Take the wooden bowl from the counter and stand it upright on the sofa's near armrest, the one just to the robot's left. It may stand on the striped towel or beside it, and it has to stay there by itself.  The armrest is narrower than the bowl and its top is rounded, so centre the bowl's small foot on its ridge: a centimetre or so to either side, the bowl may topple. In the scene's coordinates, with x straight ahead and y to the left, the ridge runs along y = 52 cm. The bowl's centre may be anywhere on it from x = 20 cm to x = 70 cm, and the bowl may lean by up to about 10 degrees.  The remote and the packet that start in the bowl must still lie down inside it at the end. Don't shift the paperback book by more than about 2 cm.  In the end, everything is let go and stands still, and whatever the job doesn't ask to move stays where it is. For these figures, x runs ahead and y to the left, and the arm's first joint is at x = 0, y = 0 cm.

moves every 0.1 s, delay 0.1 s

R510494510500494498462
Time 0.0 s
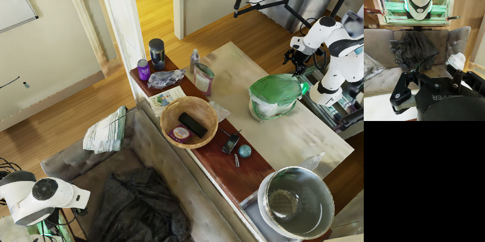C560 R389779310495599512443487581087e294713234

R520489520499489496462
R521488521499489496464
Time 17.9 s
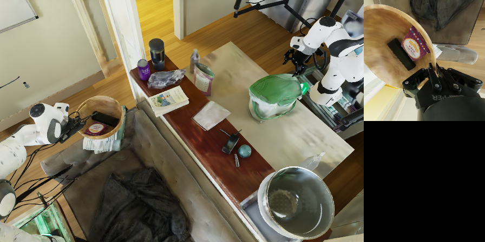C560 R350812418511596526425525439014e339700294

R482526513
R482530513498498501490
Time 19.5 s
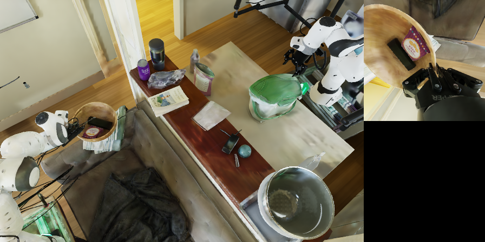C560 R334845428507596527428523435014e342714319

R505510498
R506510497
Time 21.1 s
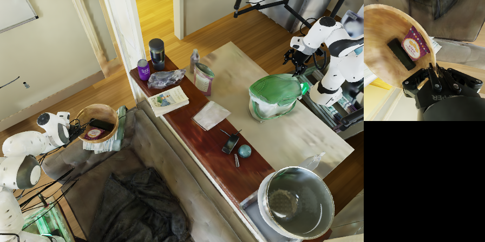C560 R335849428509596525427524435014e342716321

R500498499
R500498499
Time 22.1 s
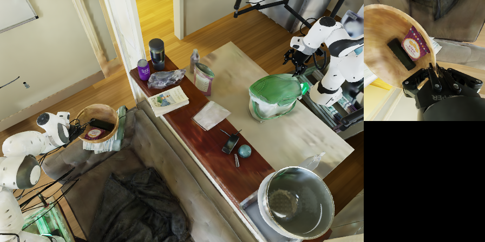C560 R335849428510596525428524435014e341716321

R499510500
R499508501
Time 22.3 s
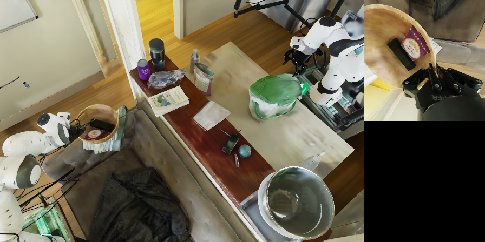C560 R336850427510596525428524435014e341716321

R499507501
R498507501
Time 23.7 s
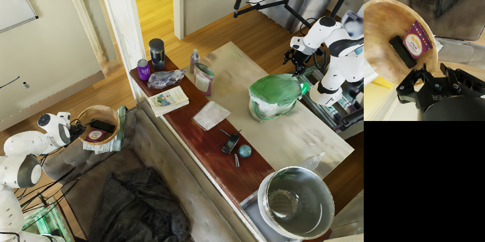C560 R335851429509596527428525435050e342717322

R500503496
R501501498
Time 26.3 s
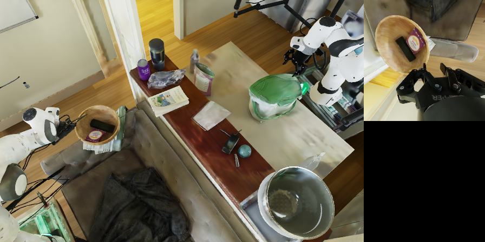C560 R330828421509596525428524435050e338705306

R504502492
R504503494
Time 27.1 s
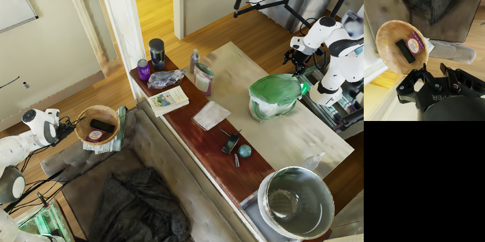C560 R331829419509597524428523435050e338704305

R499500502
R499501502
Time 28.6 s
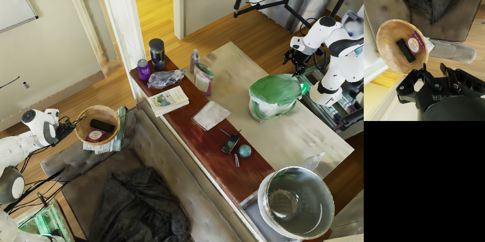C560 R331828419509596525428524435050e338704304

done
